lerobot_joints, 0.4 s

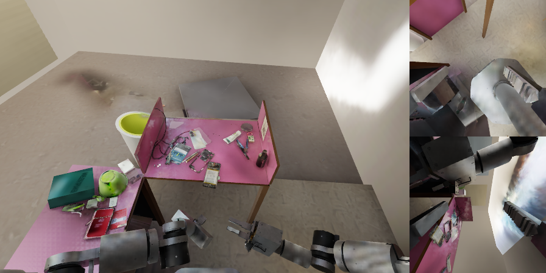R joints 118 -73 -8 48 -142 -54 -85, 319 -84 258, 42 91 0, 0 0 100, 78. L joints -98 -112 163 -47 13 53 -39, 353 27 106, 27 -24 -93, -66 -75 0, 78. Torso joints 141. Base. Camera 80 1 957, 68 1 -73, 0 -100 -1
{"right_j1.pos": 118.0, "right_j2.pos": -73.4, "right_j3.pos": -8.0, "right_j4.pos": 47.6, "right_j5.pos": -142.4, "right_j6.pos": -53.7, "right_j7.pos": -84.8, "right_grip.pos": 99, "left_j1.pos": -97.7, "left_j2.pos": -111.9, "left_j3.pos": 162.8, "left_j4.pos": -47.2, "left_j5.pos": 12.9, "left_j6.pos": 53.2, "left_j7.pos": -39.3, "left_grip.pos": 100, "t1.pos": 141.0, "forward.pos": 0.0, "left.pos": 0.0, "turn_left.pos": 0.0}

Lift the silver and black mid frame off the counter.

{"right_j1.pos": 118.0, "right_j2.pos": -73.4, "right_j3.pos": -8.0, "right_j4.pos": 47.6, "right_j5.pos": -142.4, "right_j6.pos": -53.7, "right_j7.pos": -84.8, "right_grip.pos": 99, "left_j1.pos": -97.7, "left_j2.pos": -111.9, "left_j3.pos": 162.8, "left_j4.pos": -47.3, "left_j5.pos": 12.9, "left_j6.pos": 53.2, "left_j7.pos": -39.3, "left_grip.pos": 100, "t1.pos": 141.0, "forward.pos": 20.0, "left.pos": -0.9, "turn_left.pos": 0.3}
